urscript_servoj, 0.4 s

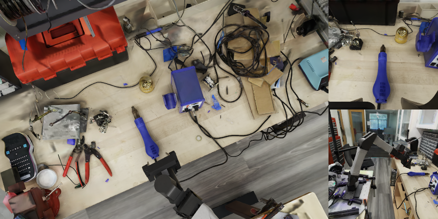R joints 28 113 81 0 21 13, 498 209 113, 86 6 -50, 6 -100 -1, 73. Camera 443 207 1161, 21 -9 -97, -40 -92 0
servoj([0.4916, 1.9772, 1.4054, 0.0001, 0.3636, 0.2353])
rq_move(3)

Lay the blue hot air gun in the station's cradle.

servoj([0.5002, 2.0077, 1.4003, 0.0077, 0.3897, 0.2429])
